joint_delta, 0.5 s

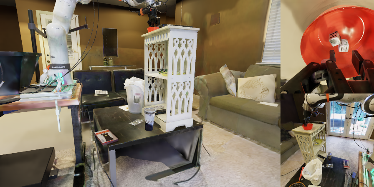R joints 3 20 5 -77 3 117 -15, 750 105 775, 35 14 -93, -37 93 0, 28. Camera 184 -1166 517, 31 93 -21, 95 -32 0

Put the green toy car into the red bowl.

R472355495369547503519501
